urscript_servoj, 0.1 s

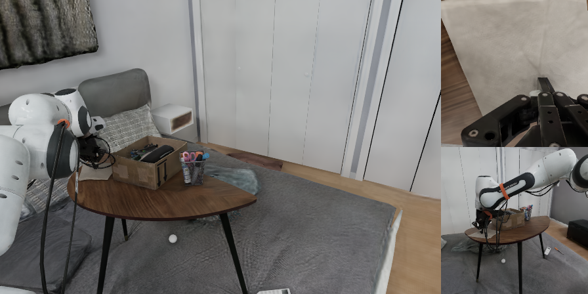R joints 27 53 12 -61 -17 127 26, 701 463 16, 26 9 -96, -29 96 1, 0. Camera -92 -462 584, 83 38 -40, 41 -91 -1
servoj([0.4689, 0.9305, 0.2168, -1.0717, -0.2943, 2.2197, 0.4573])
rq_move(255)

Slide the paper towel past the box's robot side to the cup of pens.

servoj([0.4775, 0.9176, 0.2017, -1.1104, -0.2989, 2.2581, 0.4714])
